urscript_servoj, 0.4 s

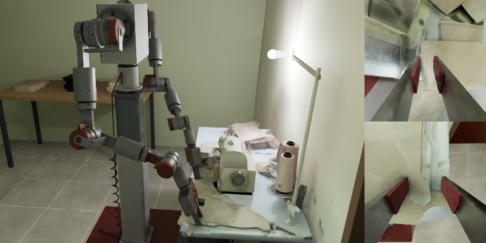R joints 94 -74 -88 -69 20 52 -9, 390 -446 31, 38 0 -93, 0 -100 0, 49. L joints -97 -114 154 -40 12 45 -95, 363 -84 26, 22 -28 -94, 33 -88 34, 19. Torso joints 308. Base. Camera 441 -1639 903, -9 93 -34, 99 10 0
servoj([1.6341, -1.2952, -1.5372, -1.2087, 0.3503, 0.9130, -0.1619]) # right
rq_move(106) # right
servoj([-1.6933, -1.9960, 2.6953, -0.6920, 0.2172, 0.7882, -1.6543]) # left
rq_move(197) # left
set_torso([0.308])
set_base([0.000, 0.000, 0.0000])

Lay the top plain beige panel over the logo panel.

servoj([1.6357, -1.2960, -1.5376, -1.2018, 0.3521, 0.9036, -0.1633]) # right
rq_move(252) # right
servoj([-1.7027, -1.9960, 2.7144, -0.6682, 0.2069, 0.7704, -1.6721]) # left
rq_move(255) # left
set_base([0.000, 0.000, 0.0006])
